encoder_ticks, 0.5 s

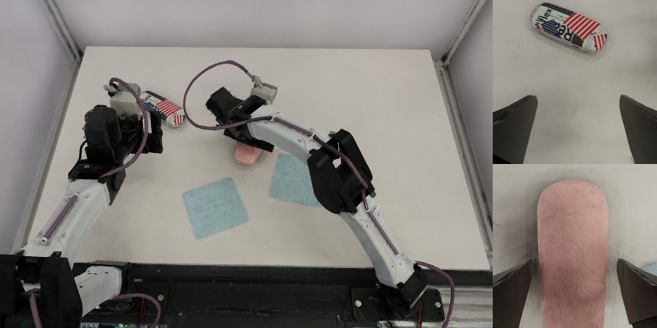R joints 45 140 120 -53 37 61, 426 15 31, 61 -25 -75, -38 -93 0, 85. L joints -3 64 37 5 3 2, 356 285 154, 89 -9 -45, -10 -99 0, 85. Camera -176 17 938, 49 2 -87, 3 -100 -1
2559,3644,3416,1448,2470,2744,85,2019,2776,2468,2100,2081,2074,85

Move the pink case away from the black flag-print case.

2559,3652,3434,1435,2469,2745,62,2019,2776,2468,2100,2081,2074,85
